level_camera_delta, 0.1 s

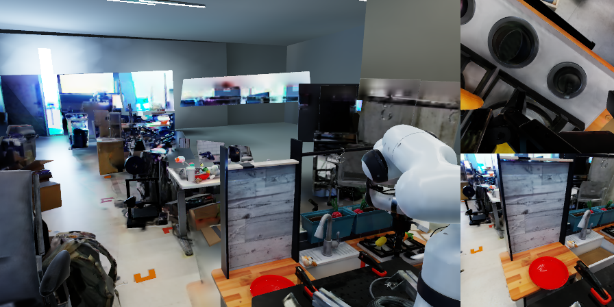R 757 710 1161, 2 100 2, -58 2 -82, 86. Camera 763, 0 22 98, 100 0 0

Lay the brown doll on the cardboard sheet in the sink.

R457468490505510507499
